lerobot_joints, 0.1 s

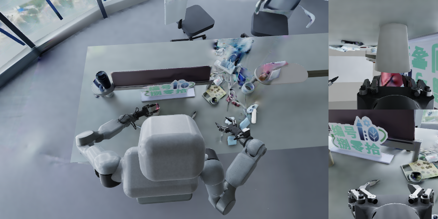R joints 84 -74 -87 116 4 -29 -79, 300 -447 216, 75 33 -58, 39 -92 -1, 89. L joints 21 -48 58 -69 122 39 -30, 481 14 110, 36 -93 -7, 93 36 -2, 49. Camera -27 -22 1292, 38 -2 -93, -7 -100 -1
{"right_j1.pos": 84.0, "right_j2.pos": -73.7, "right_j3.pos": -86.8, "right_j4.pos": 115.6, "right_j5.pos": 3.9, "right_j6.pos": -29.4, "right_j7.pos": -79.2, "right_grip.pos": 100, "left_j1.pos": 20.7, "left_j2.pos": -47.8, "left_j3.pos": 58.2, "left_j4.pos": -68.7, "left_j5.pos": 122.3, "left_j6.pos": 39.2, "left_j7.pos": -29.8, "left_grip.pos": 55}

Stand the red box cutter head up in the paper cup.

{"right_j1.pos": 84.0, "right_j2.pos": -73.7, "right_j3.pos": -86.8, "right_j4.pos": 115.6, "right_j5.pos": 3.9, "right_j6.pos": -29.4, "right_j7.pos": -79.2, "right_grip.pos": 100, "left_j1.pos": 21.4, "left_j2.pos": -48.4, "left_j3.pos": 57.2, "left_j4.pos": -67.8, "left_j5.pos": 122.4, "left_j6.pos": 39.4, "left_j7.pos": -30.2, "left_grip.pos": 42}
